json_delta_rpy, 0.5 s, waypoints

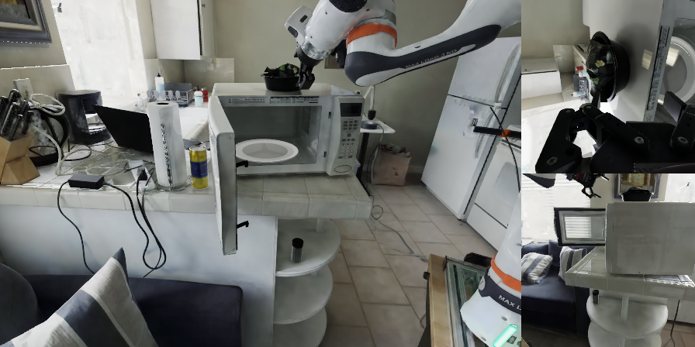R 628 -162 387, 55 -70 -45, -29 35 -89, 87. Camera 288 680 440, 44 -80 -41, -87 -49 2

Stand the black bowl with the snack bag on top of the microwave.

{"arm": {"position": {"x": -0.3, "y": 0.0, "z": 0.2}, "rotation": {"roll": 0.1, "pitch": -0.1, "yaw": 0.0}}}
